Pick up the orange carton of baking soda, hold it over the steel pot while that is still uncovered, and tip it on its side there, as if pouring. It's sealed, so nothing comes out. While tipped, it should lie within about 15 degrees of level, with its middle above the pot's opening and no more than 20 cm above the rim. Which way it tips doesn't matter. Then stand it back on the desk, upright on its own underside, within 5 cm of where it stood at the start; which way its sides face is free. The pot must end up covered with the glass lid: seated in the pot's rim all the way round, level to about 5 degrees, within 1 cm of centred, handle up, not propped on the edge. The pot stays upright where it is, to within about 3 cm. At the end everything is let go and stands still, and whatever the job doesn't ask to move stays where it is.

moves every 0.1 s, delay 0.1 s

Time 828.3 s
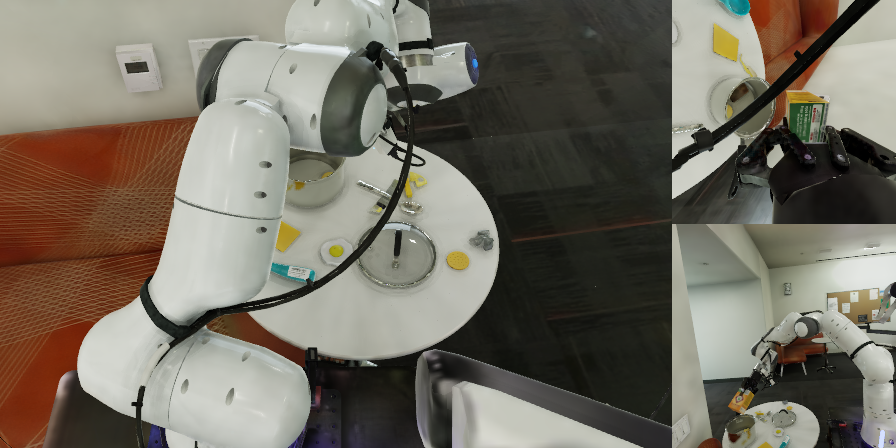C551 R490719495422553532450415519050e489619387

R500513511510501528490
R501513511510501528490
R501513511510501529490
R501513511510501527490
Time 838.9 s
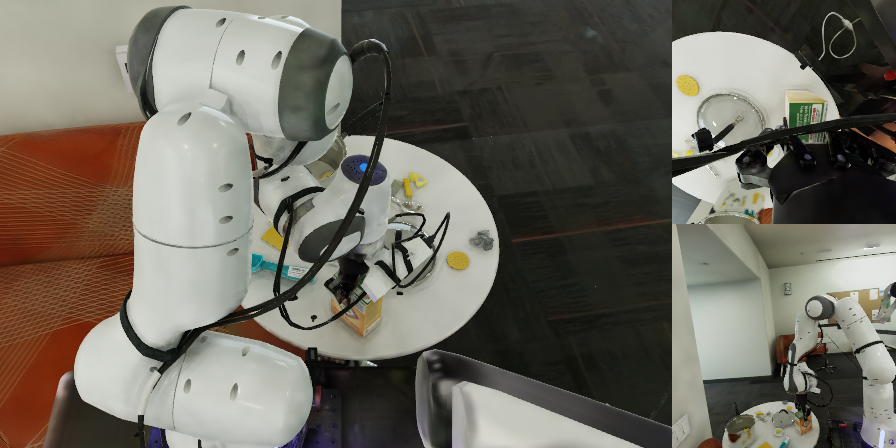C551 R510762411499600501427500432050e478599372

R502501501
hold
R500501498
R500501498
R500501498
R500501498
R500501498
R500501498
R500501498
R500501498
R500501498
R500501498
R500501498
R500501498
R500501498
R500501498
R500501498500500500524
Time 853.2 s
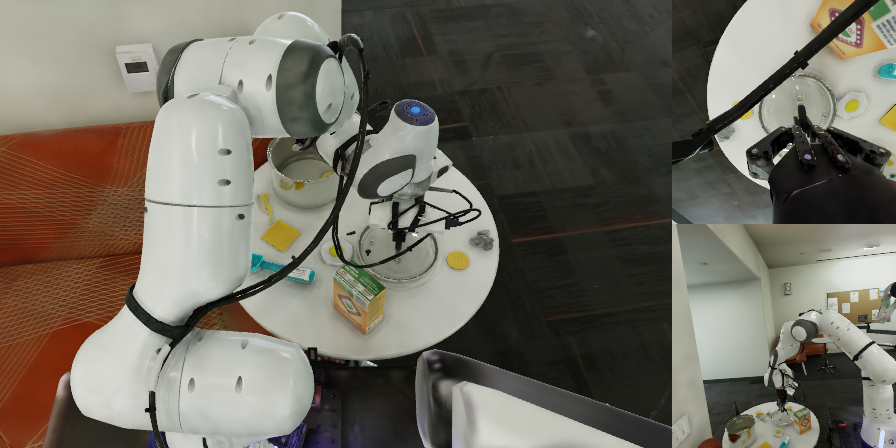C551 R533764448500600502401500515014e476616389

R478415511
R465425522
R456437530
R456458532
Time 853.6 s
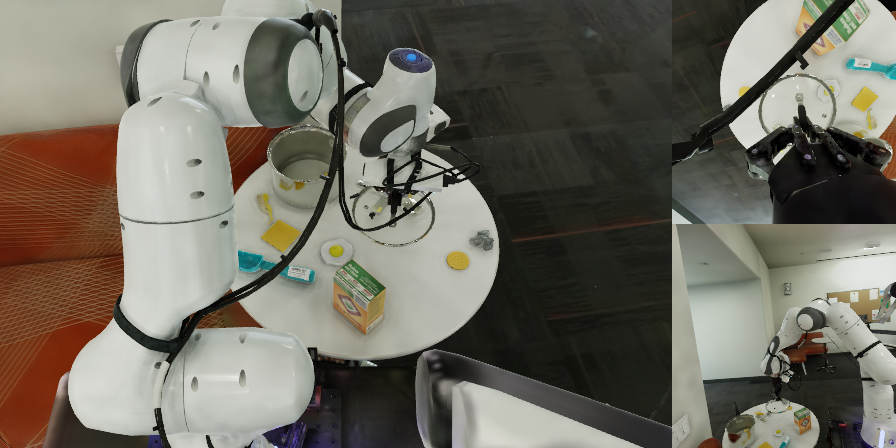C551 R528742455500600503401499514014e470605381

R461474533497501500490
R469485533497501499490
R482491525497501498490
R484496528497502498490
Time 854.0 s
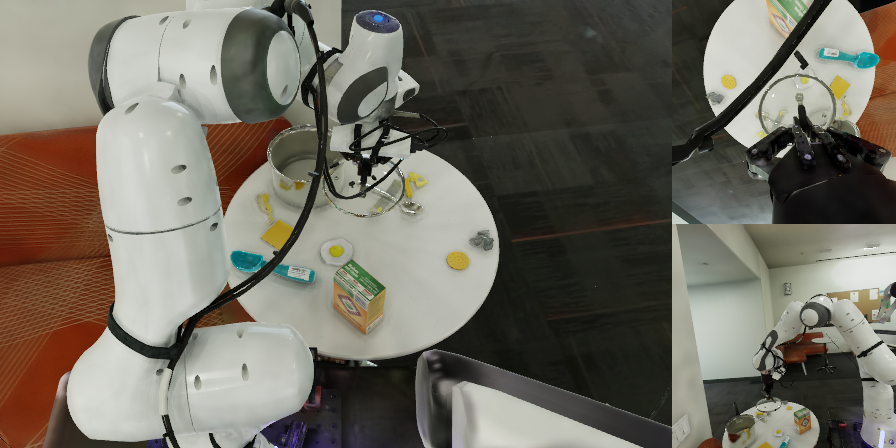C551 R514733465498600504401497514014e465602378

R482499532497502498490
R477501537497502498490
R481502533497501497490
R479502534497501497490
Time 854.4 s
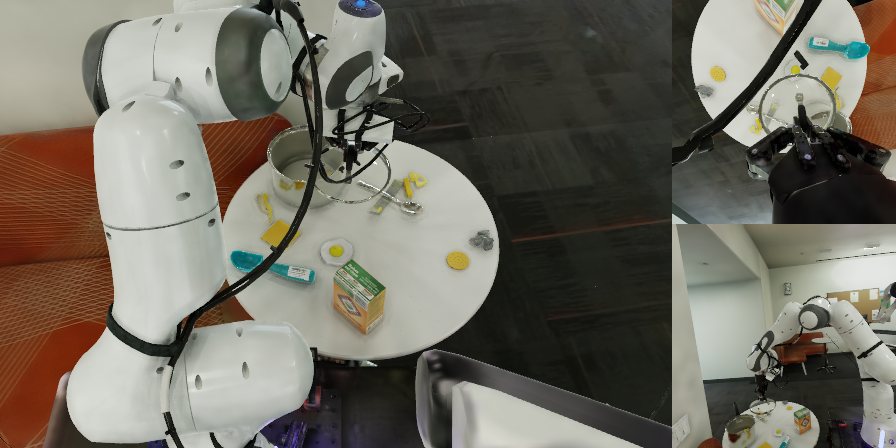C551 R507732473497600504401497514014e462604380

R479502534497501497490
R479502535497501498490
R481502533497501498490
R489502524497501497490
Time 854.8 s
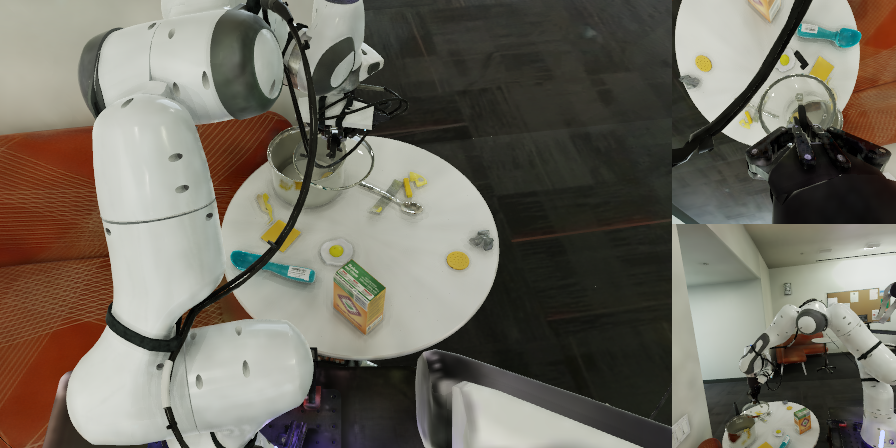C551 R499732482497600503401497514014e460608384

R493502520497501497490
R494502517497501497490
R493501516497501497490
R493501515498501497490
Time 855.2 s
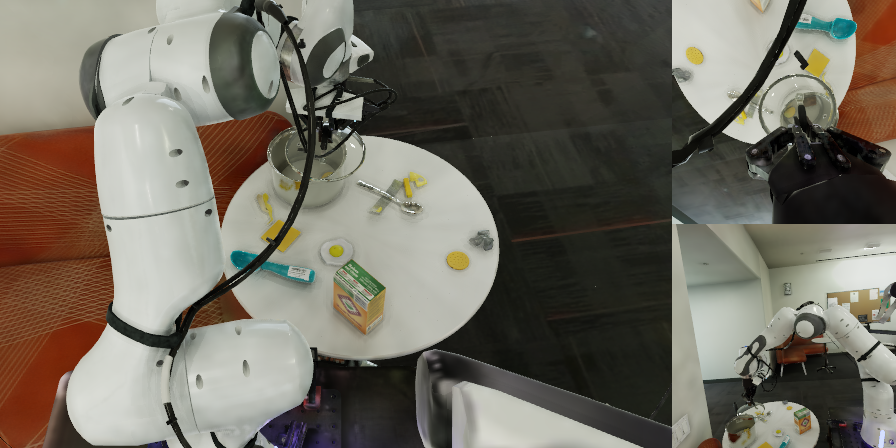C551 R495732487497600503401497514014e459611386

R494501514498501497490
R495501512497501498490
R495501511497501498490
R496501511497501498490
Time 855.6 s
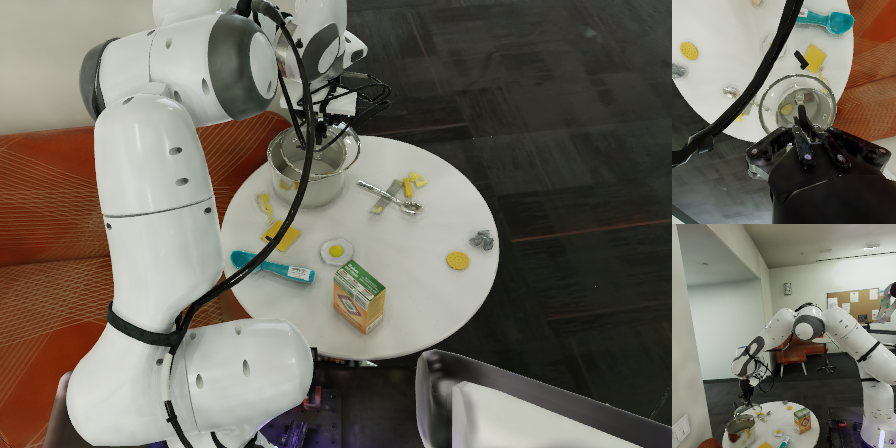C551 R493732490498600503401497514014e458613388

R496502511498501497490
R498502508498501497490
R499502506497501497490
R501502504497501498490
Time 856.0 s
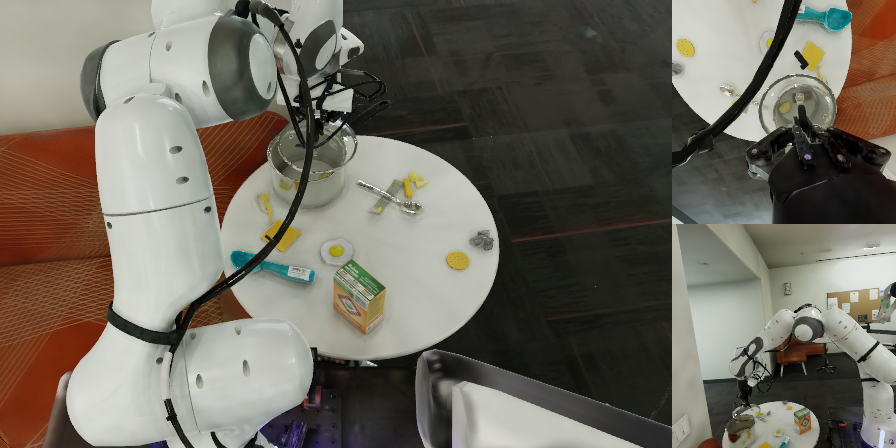C551 R491732492498600503401497514014e458614388

R501501503497501498490
R502501503498501498490
R502501503498501498490
R502501503498501498490
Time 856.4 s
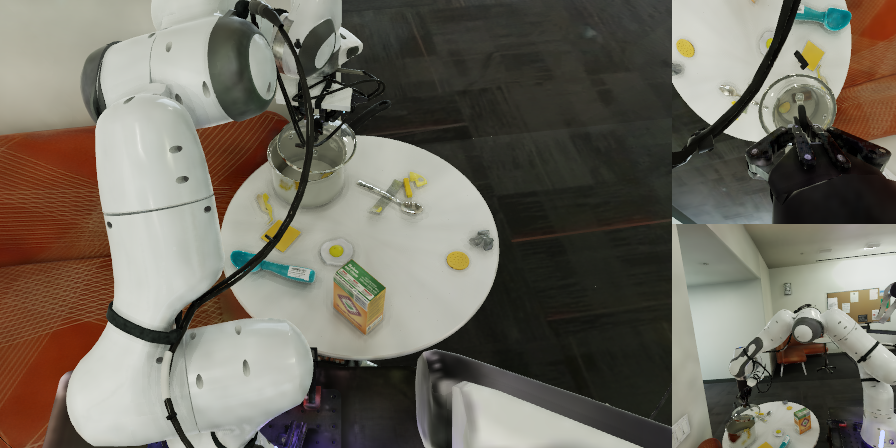C551 R491732492498600503401498514014e457614389

R502501502
R502501501
R502500500
R502500500
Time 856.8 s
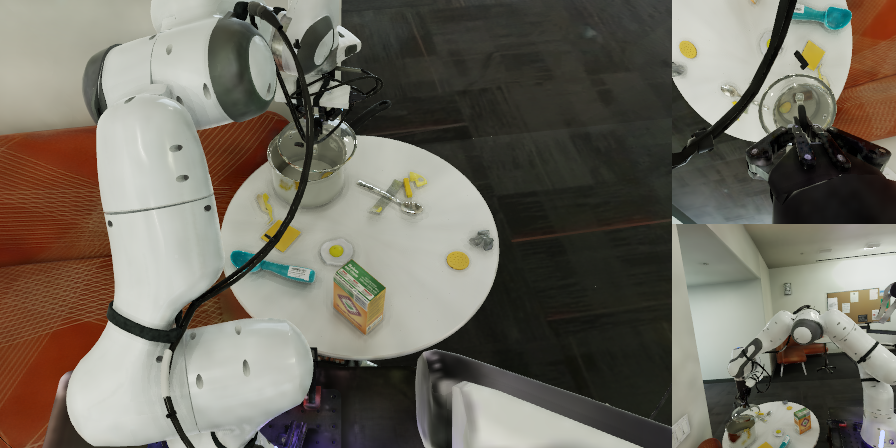C551 R491733493499600501401499515014e457616390

R502499499
hold
hold
hold
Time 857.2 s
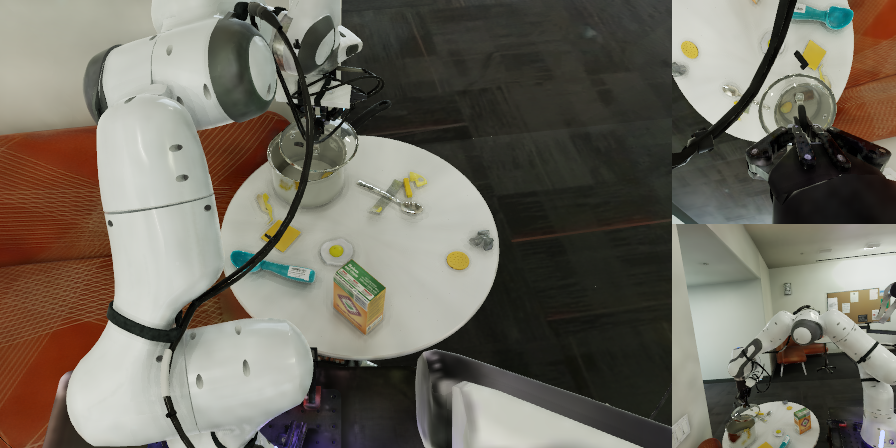C551 R492733493500600501401500515014e457616390

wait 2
R491502508
R484506517
R480512524502500500490
R478518527
R484517521
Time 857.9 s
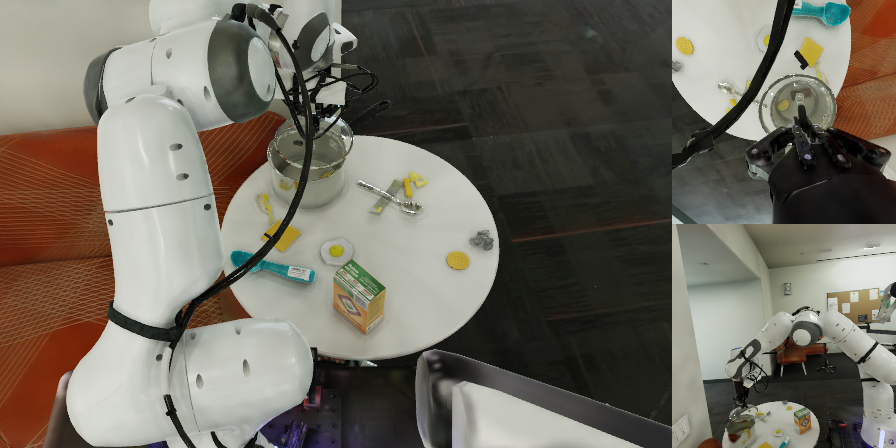C551 R489733496500600501401499515014e457618391

R491520515
R496521511
R498519508
R498518508
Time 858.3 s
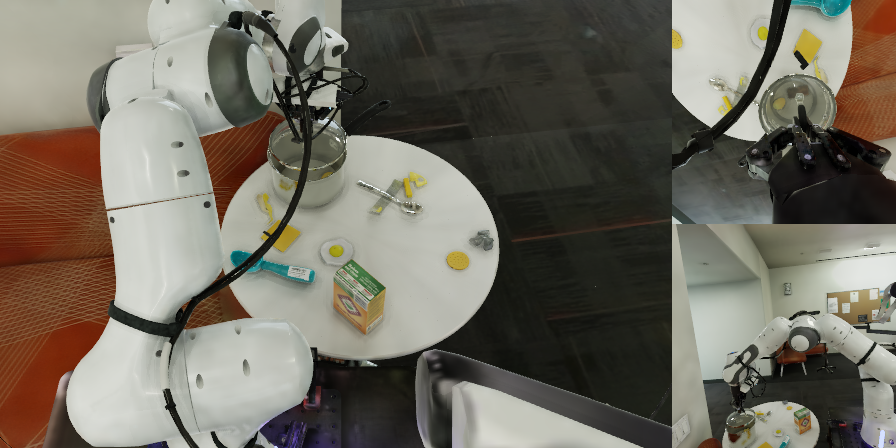C551 R486738499501600501401501514014e456622394

R498516508503501502490
R498514509503502502490
R498513509503502502490
R498512509503502502490
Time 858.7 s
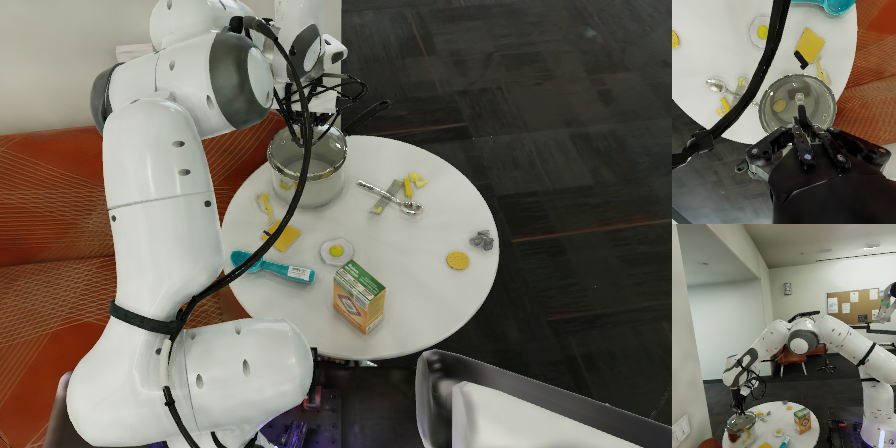C551 R486742499501600499401501514014e456625395

R497512509504501502490
R497512509504501502490
R497511508504501502490
R497511508503501503490
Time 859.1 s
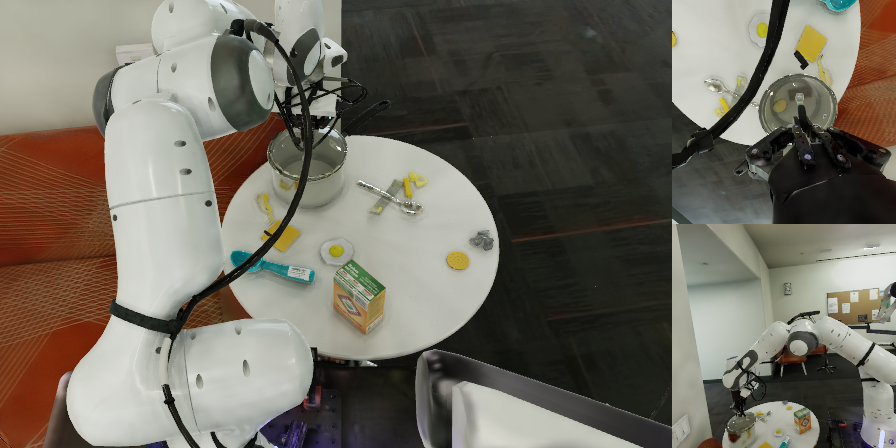C551 R486745499502600500401502514014e456626396

R497508508503501503490
R497506508504501503490
R497505508504501503490
R497505507503501502490
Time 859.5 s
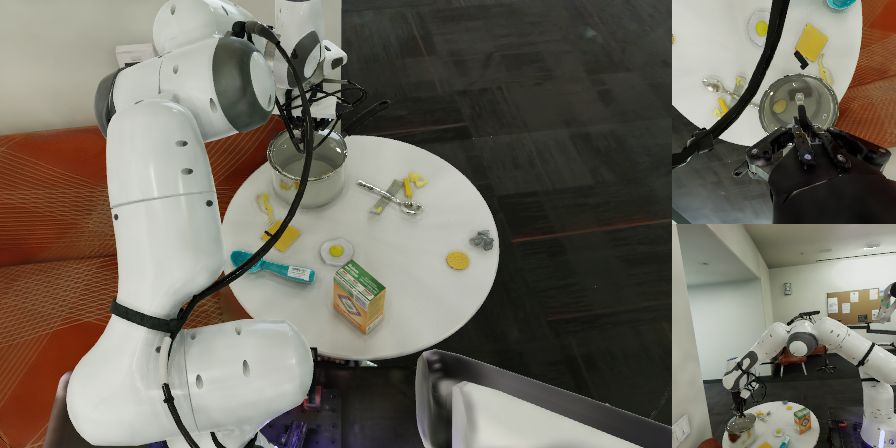C551 R486746499502600500401502514014e456627396

R497505507503501502490
R497505507503501502490
R497504506503501502490
R498503504502501502490
R499501502
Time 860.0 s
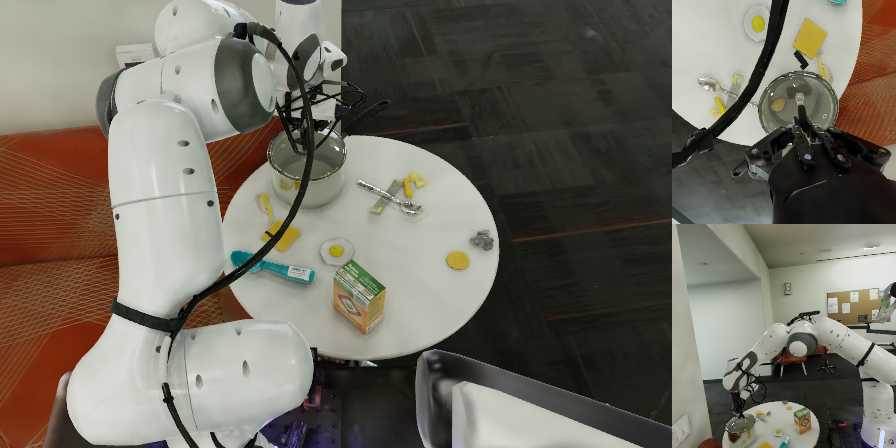C551 R486747501500600502401500515014e456628396

hold
hold
hold
hold
R501499501500499500534
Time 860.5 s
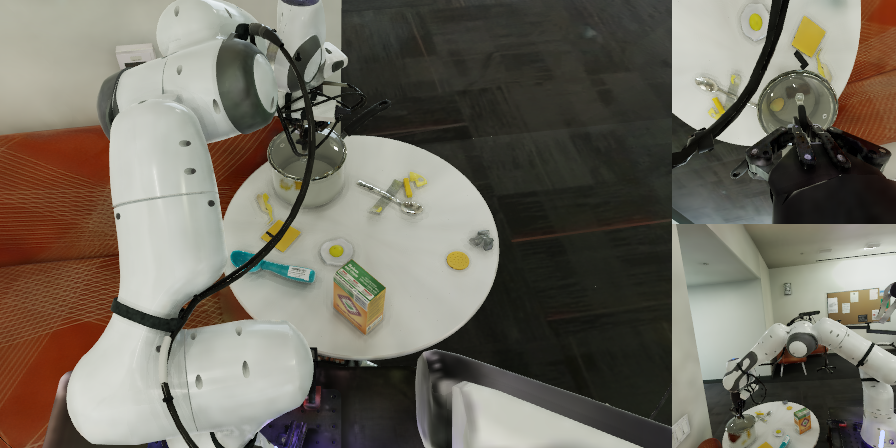C551 R485747501500600502401499516014e456628396

R501499501500499500534
R500500500500500500534
R500502498500500500525
R499504495499500500516
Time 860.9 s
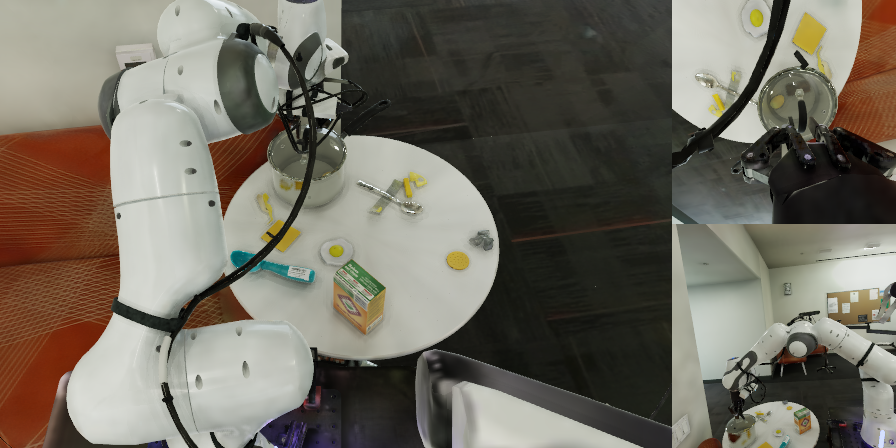C551 R486746502500600503401499515037e457628396

R499504495499500500507
R499504495
R499504495
R500503496
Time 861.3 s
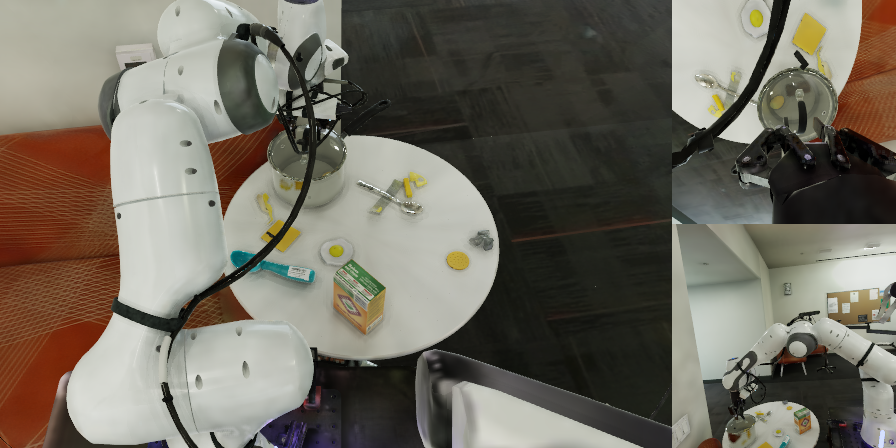C551 R486746502499600503401499515048e457628396

R500501497
hold
hold
hold
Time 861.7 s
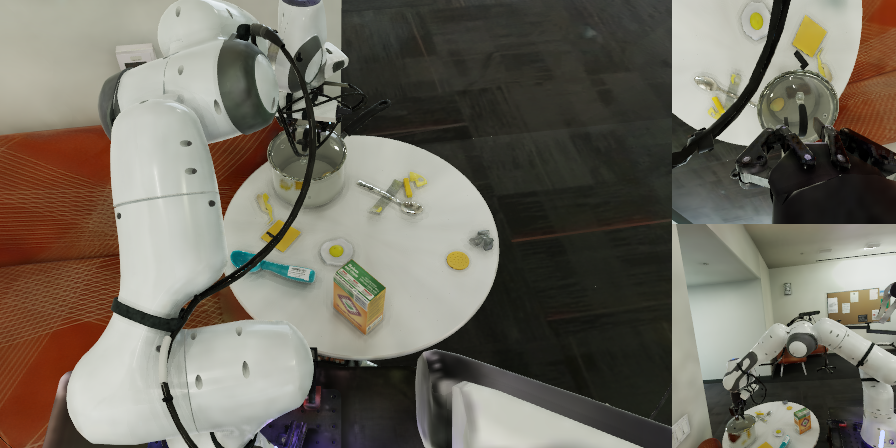C551 R486747501499600502401499515048e457628396

R500489500
R500479500
R499464499
R500451498
R500441494
R501436490497500499500
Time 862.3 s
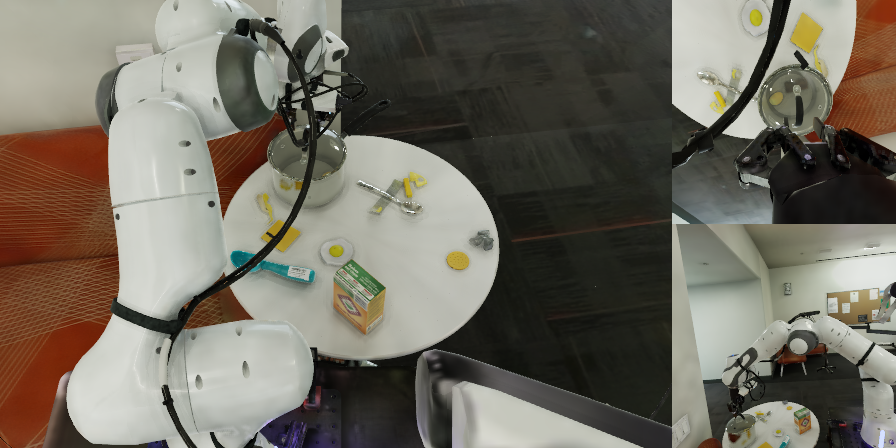C551 R485740504499600505401498515048e457625395

R502440487496500499500
R502446486496501498500
R502465486496501498500
R502481487496501497500
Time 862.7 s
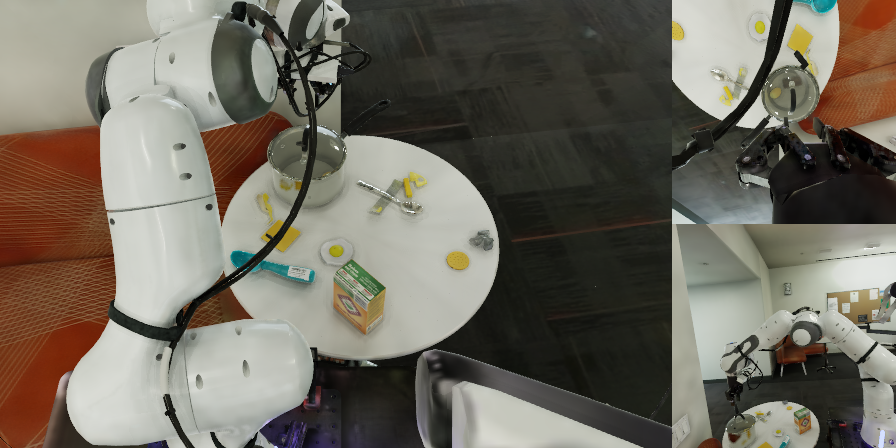C551 R485723504497600506401496514048e457617391

R503493487496502497500
R503498488496502497500
R504498489496502497500
R504496491497502497500
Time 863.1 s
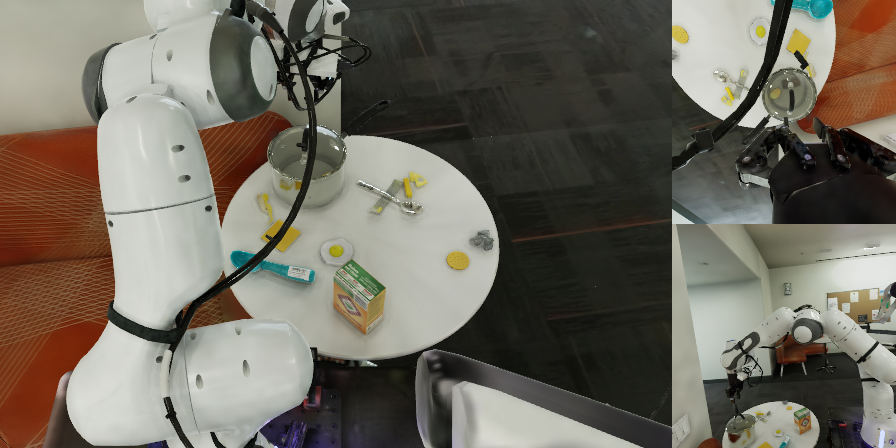C551 R485721503497600505401496514048e457615389

R503495493497501497500
R501495495
R500497497
hold
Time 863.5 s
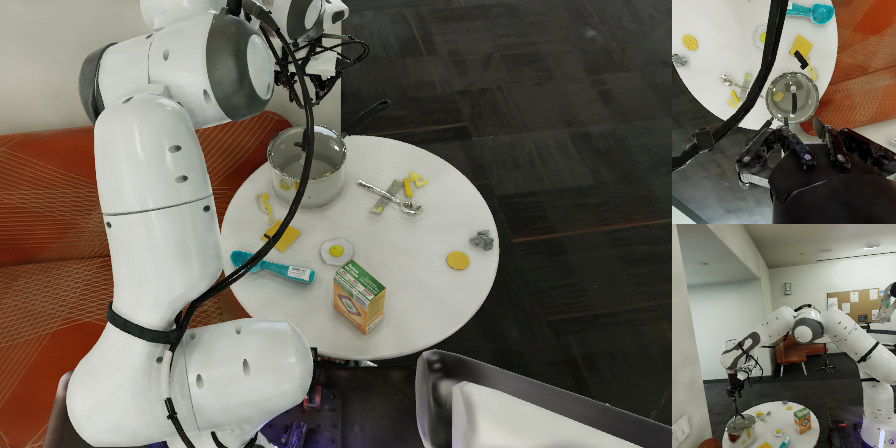C551 R485720501500600503401499515048e457615389

hold
hold
hold
hold
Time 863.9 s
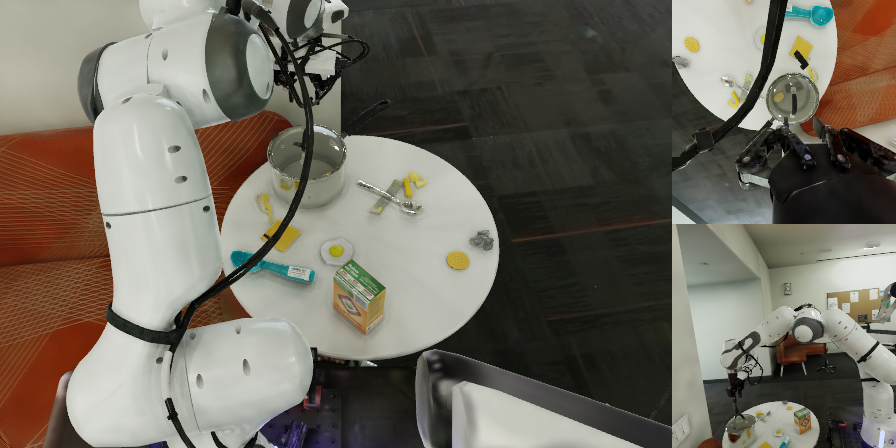C551 R485719500500600502401500515048e457614389

hold
hold
hold
hold
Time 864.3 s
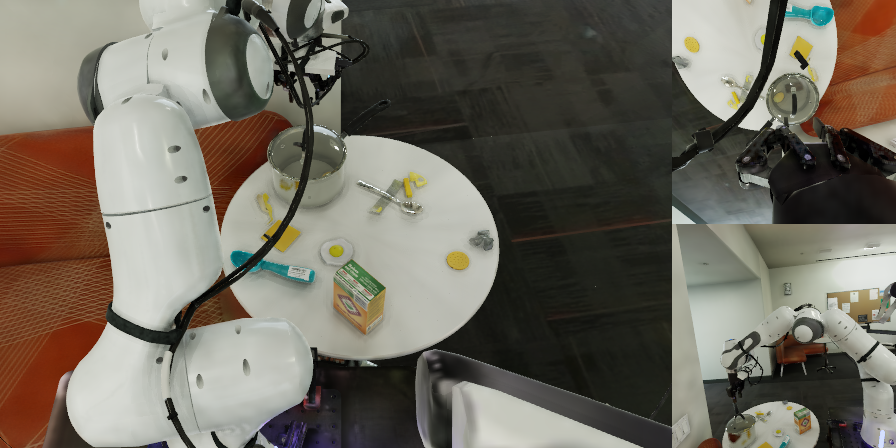C551 R485719500500600502401500515048e457614389

hold
hold
hold
hold
